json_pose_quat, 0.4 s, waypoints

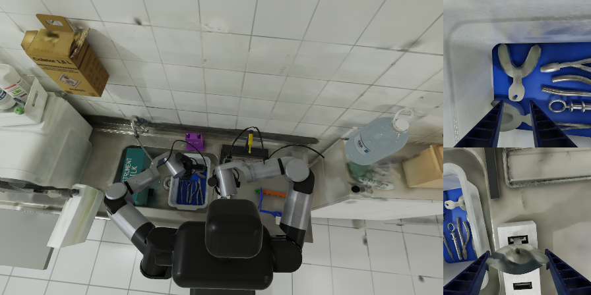R 301 -11 217, 25 -1 -97, -15 -99 -3, 74. L 395 183 72, 15 -25 -96, -99 2 -16, 37. Camera 53 12 1326, 37 0 -93, 2 -100 1
{"right": {"position": [0.301, -0.011, 0.217], "rotation": [0.003, -0.989, 0.075, -0.126], "gripper": 0.074}, "left": {"position": [0.395, 0.183, 0.072], "rotation": [0.032, 0.686, -0.713, 0.142], "gripper": 0.037}}

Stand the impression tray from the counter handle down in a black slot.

{"right": {"rotation": [0.003, -0.989, 0.075, -0.124], "gripper": 0.085}, "left": {"gripper": 0.038}}
